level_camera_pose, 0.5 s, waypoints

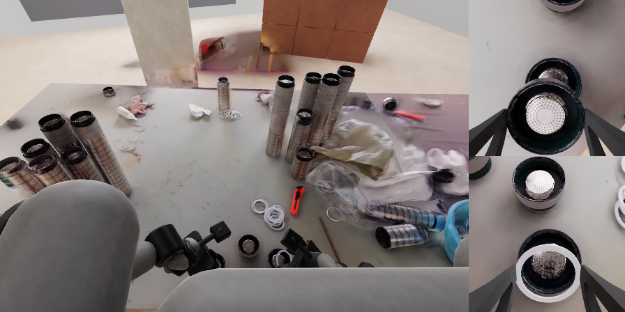R 149 704 253, -55 75 37, 56 0 83, 55. L -85 681 245, 24 95 19, 57 1 -82, 67. Base. Camera 771, 0 72 69, 100 0 0
R537676313445575537556500583055 L479670311524595519557501418067 B500500500

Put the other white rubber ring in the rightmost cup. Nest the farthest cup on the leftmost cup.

R535679315445575537557501582052 L484676313524595519558502418058
